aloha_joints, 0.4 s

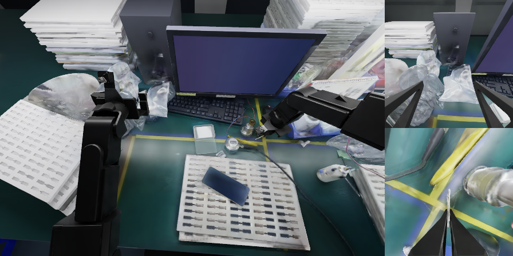R joints -48 39 75 -66 18 66 0, 524 -290 13, -4 10 -99, 90 44 1, 5. L joints -1 -6 1 114 6 0 -43, 556 223 238, 94 -3 -33, -3 -100 0, 99. Torso joints 32. Base. Camera 219 24 606, 50 0 -87, -1 -100 -1
[-0.022, -0.105, 0.015, 1.998, 0.113, -0.003, -0.742, 0.99, -0.845, 0.679, 1.312, -1.161, 0.322, 1.146, -0.003, 0.05, 0.032, 0.000, 0.000, 0.000]

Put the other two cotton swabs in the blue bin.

[-0.022, -0.105, 0.015, 1.998, 0.113, -0.003, -0.742, 0.99, -0.865, 0.683, 1.311, -1.164, 0.319, 1.190, -0.004, 0.00, 0.032, 0.000, 0.000, 0.000]
